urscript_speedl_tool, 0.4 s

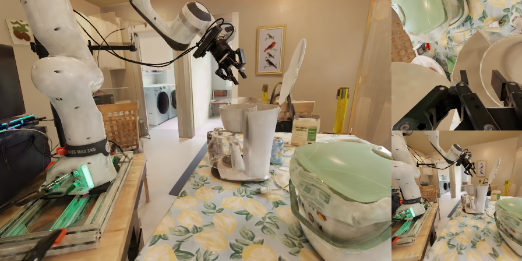R 165 15 751, 44 80 -41, -61 60 51, 36. Camera 426, -1 27 96, 100 5 0

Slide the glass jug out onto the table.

speedl(in_tool([0.050, 0.099, 0.003, 0.14, 0.11, -0.70]), a=5)
rq_move(150)
